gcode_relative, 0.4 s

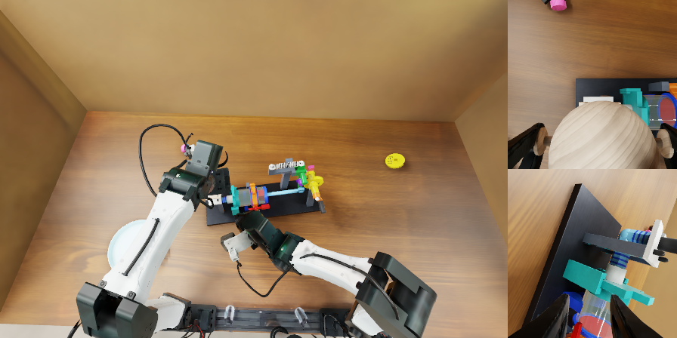R 272 89 97, 55 53 -64, 51 40 76, 32. L 348 180 211, 49 5 -87, 16 -99 3, 82. Camera 12 40 895, 49 1 -87, 3 -100 0

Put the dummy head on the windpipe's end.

T1 G91 G1 X0.0 Y0.0 Z0.0 A0.0 B0.0 C0.0 S32.7
T2 G91 G1 X0.9 Y0.7 Z-0.7 A0.0 B0.0 C0.0 S70.5
